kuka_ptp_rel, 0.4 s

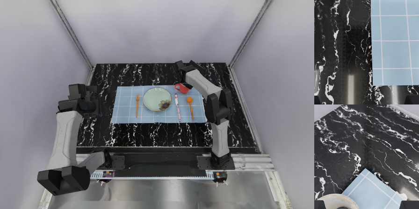R joints 24 124 108 -56 46 65, 470 -203 107, 49 -58 -65, -76 -65 1, 27. L joints 10 62 63 -61 4 9, 220 339 173, 49 1 -87, 0 -100 -1, 30. Camera -116 9 853, 51 1 -86, 0 -100 -1

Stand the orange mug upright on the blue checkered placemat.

R: PTP_REL {A1 -0.58, A2 -7.23, A3 -0.90, A4 -0.65, A5 -1.57, A6 -2.74}
R: GRIP(28.0)
L: GRIP(31.6)
